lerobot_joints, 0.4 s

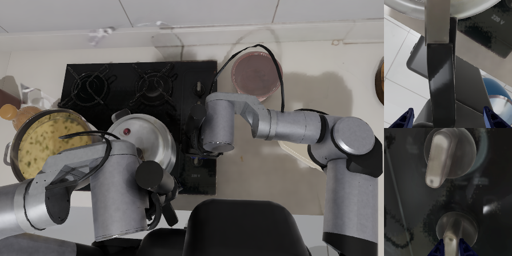R joints -90 -31 62 -100 -92 83 0, 280 78 41, -6 26 -96, -4 -96 -26, 14. L joints 15 137 77 -131 150 87 -18, 147 143 237, -1 3 -100, 54 -84 -3, 61. Camera 149 3 863, 26 11 -96, 3 -99 -10
{"right_j1.pos": -89.9, "right_j2.pos": -31.5, "right_j3.pos": 61.5, "right_j4.pos": -100.1, "right_j5.pos": -92.2, "right_j6.pos": 82.5, "right_j7.pos": -0.5, "right_grip.pos": 13, "left_j1.pos": 15.2, "left_j2.pos": 137.1, "left_j3.pos": 77.2, "left_j4.pos": -130.8, "left_j5.pos": 150.5, "left_j6.pos": 87.4, "left_j7.pos": -18.3, "left_grip.pos": 59}

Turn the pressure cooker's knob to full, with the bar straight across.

{"right_j1.pos": -81.1, "right_j2.pos": -40.1, "right_j3.pos": 59.1, "right_j4.pos": -115.6, "right_j5.pos": -83.3, "right_j6.pos": 72.8, "right_j7.pos": -35.9, "right_grip.pos": 0, "left_j1.pos": 15.2, "left_j2.pos": 137.1, "left_j3.pos": 77.2, "left_j4.pos": -130.8, "left_j5.pos": 150.5, "left_j6.pos": 87.4, "left_j7.pos": -18.3, "left_grip.pos": 58}
